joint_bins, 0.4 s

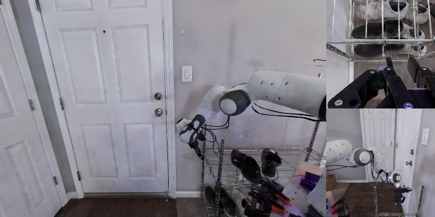R joints 4 76 -11 -66 -12 123 -42, 618 -120 -141, -31 -36 -88, -78 63 2, 28. Camera 55 616 499, 79 -55 -26, -58 -81 -4

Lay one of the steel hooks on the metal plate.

130 130 124 130 134 126 125 81
